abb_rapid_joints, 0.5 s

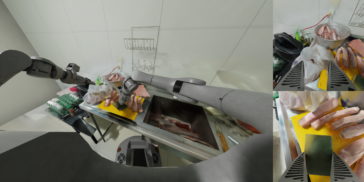R joints -19 -9 -77 -77 100 -58 -41, 297 175 74, 32 33 -89, 71 -71 -1, 81. L joints 82 73 -18 -108 -93 65 20, 364 442 271, 74 -4 -67, -6 -100 0, 79. Base. Camera -227 26 608, 82 0 -57, 0 -100 1
T_ROB_R: MoveAbsJ [-18.5,-8.8,-77.2,-77.0,100.5,-58.2,-40.7], vmax, fine, tool0;
T_ROB_R: g_MoveTo 81.2;
T_ROB_L: MoveAbsJ [81.7,72.5,-17.5,-107.7,-93.0,64.8,20.4], vmax, fine, tool0;
T_ROB_L: g_MoveTo 79.5;
Set_base [0.0,0.0,0.0];

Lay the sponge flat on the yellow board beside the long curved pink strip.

T_ROB_R: MoveAbsJ [-16.6,-2.0,-79.2,-68.4,97.1,-57.7,-35.3], vmax, fine, tool0;
T_ROB_R: g_MoveTo 41.6;
T_ROB_L: g_MoveTo 80.0;
